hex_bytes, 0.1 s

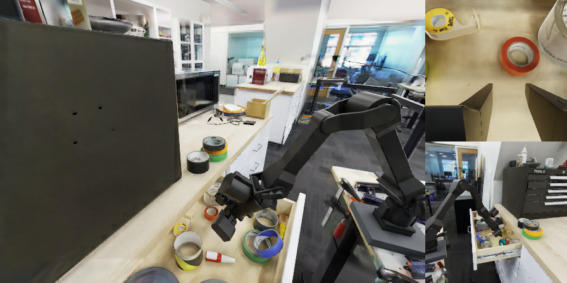R 45 480 416, -48 79 38, 53 -8 84, 30. Camera 383, 1 44 90, 100 -2 0

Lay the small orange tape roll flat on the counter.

81080181482981579BA6E
